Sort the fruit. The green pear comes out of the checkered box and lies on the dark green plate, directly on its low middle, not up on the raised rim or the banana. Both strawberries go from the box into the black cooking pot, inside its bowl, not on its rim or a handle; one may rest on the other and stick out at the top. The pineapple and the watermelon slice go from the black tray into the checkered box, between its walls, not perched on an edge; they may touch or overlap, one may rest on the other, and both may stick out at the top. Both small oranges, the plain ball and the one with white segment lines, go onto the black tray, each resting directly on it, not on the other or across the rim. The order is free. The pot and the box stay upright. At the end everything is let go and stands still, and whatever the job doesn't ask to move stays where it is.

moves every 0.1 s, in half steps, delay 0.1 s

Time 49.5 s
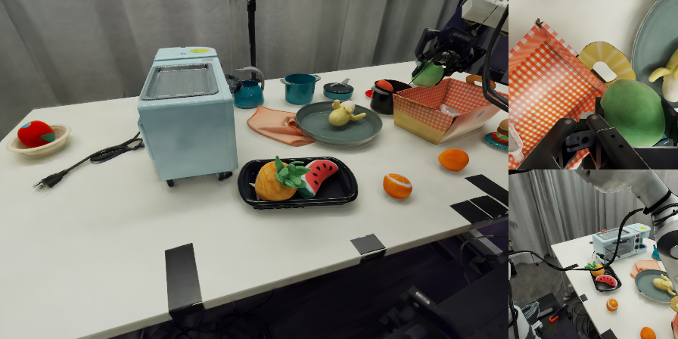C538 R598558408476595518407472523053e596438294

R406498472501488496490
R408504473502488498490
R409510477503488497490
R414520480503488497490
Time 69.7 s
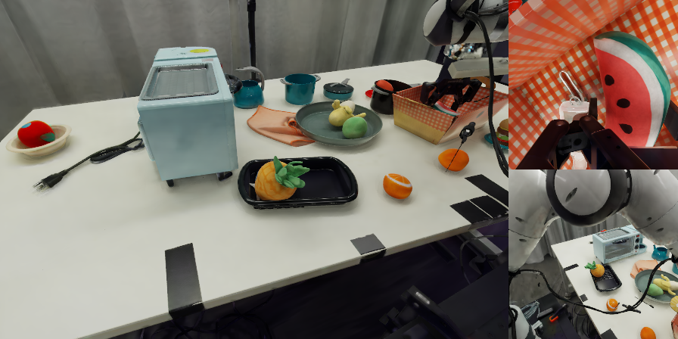C538 R634592424508600502401507512063e599467324

hold
hold
hold
hold
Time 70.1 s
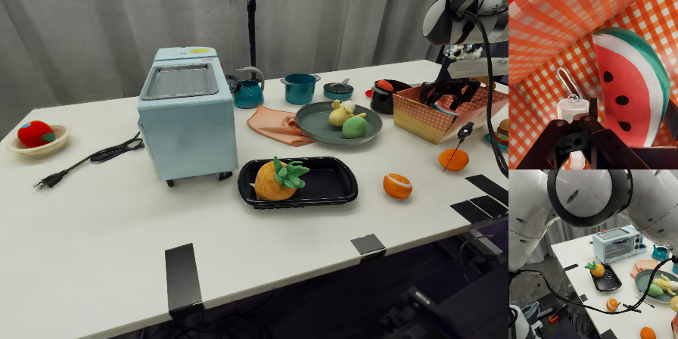C538 R633592424507600502401507511063e599467324

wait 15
R499488496
R499476496
R497450497
R493424495
R488402490
R484392483
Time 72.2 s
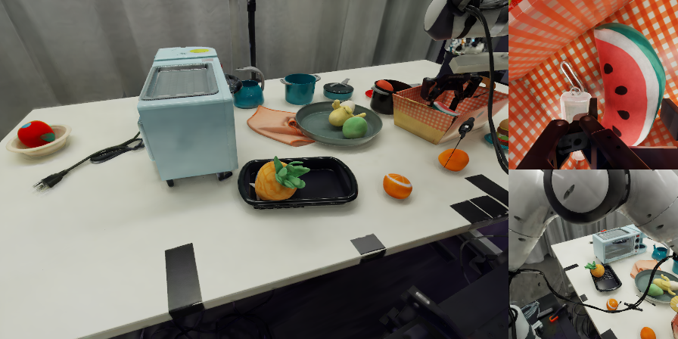C538 R633587425508600503401507511063e599465323

R474392473
R467400462498498500500
R452414449496498499500
R444424439496498499500
